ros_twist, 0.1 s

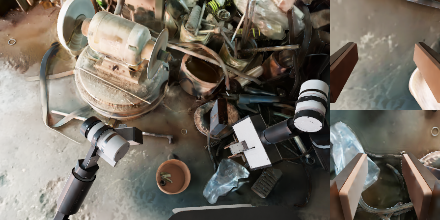R 356 -56 236, -2 28 -96, 96 28 6, 28. L 422 279 132, 9 -25 -97, 0 -97 25, 48. Camera 222 201 950, 37 -6 -93, -5 -100 5

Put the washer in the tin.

right_twist: {linear: {x: 0.011, y: -0.399, z: -0.038}, angular: {x: -0.40, y: 0.01, z: -0.23}}
right_gripper: {position: 0.026}
left_twist: {linear: {x: 0.000, y: 0.000, z: 0.000}, angular: {x: 0.00, y: 0.00, z: 0.00}}
left_gripper: {position: 0.046}
